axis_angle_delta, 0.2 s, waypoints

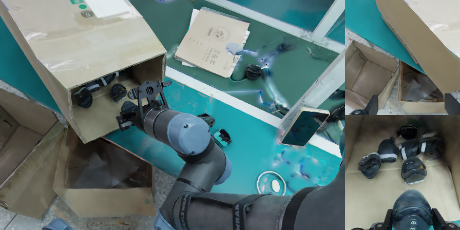R 466 64 91, 56 45 -69, 45 -87 -21, 55. L 368 361 419, 48 2 -88, 0 -100 -2, 88. Camera 97 -16 756, 47 -5 -88, -6 -100 3

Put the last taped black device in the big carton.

right position: 1.0 4.4 -1.1; rotation: 0.32 -0.80 0.50 11.7; gripper: 1.4
